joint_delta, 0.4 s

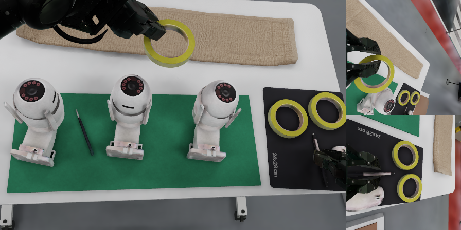R joints -33 -95 80 -102 -90 2 -5, 354 -525 26, 56 2 -83, 3 -100 0, 18. L joints -82 19 -72 -79 72 60 -4, 586 -80 233, 35 -55 -76, -84 -54 0, 17. Camera 152 -3 851, 35 -15 -93, -5 -99 14

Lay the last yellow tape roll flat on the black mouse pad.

R453447427395467610452516 L500500500500500500500483
